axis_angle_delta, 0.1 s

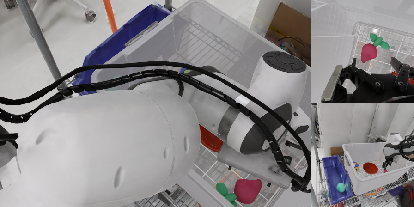R 701 -160 104, -13 -21 -97, -32 94 -16, 88. Camera 381 -173 829, 35 37 -86, 73 -69 0

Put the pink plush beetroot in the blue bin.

position: 0.5 0.0 -0.1; rotation: 0.30 -0.95 0.02 0.2; gripper: 8.8
